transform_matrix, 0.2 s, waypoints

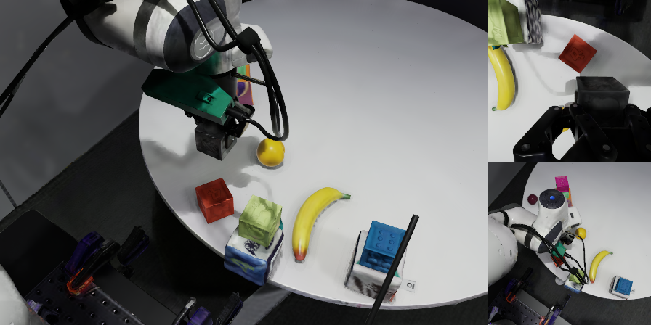R 453 27 146, -2 0 -100, -11 99 0, 45. Camera 17 -341 754, 53 37 -77, 58 -82 0
matrix: -0.994 -0.107 -0.018 0.453 -0.107 0.994 0.003 0.027 0.018 0.005 -1.000 0.146; gripper: 0.045

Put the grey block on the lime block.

matrix: -0.994 -0.113 -0.002 0.423 -0.113 0.994 0.002 -0.030 0.001 0.002 -1.000 0.178; gripper: 0.005
